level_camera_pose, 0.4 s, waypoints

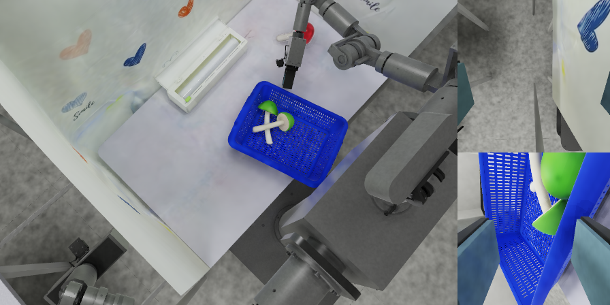R 198 1088 540, -16 58 -80, 10 81 57, 45. L -284 803 -7, -21 95 22, 70 -1 71, 82. Camera 1234, 0 96 27, 100 0 0
R549772385484558420510581557045 L429701248479595522570499571082

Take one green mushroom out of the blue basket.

R545760374494581441481557580045
